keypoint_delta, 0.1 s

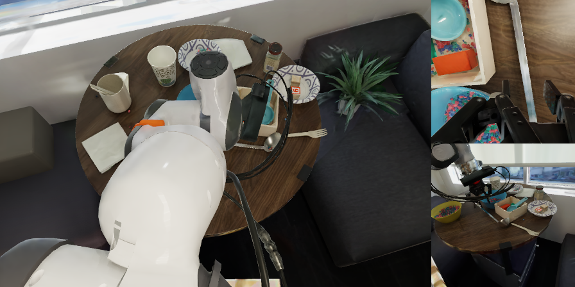R 32 775 420, 14 98 12, -28 15 -95, 43. Camera 861, 0 89 45, 100 0 0

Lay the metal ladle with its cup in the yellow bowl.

R517496487501492523517502512
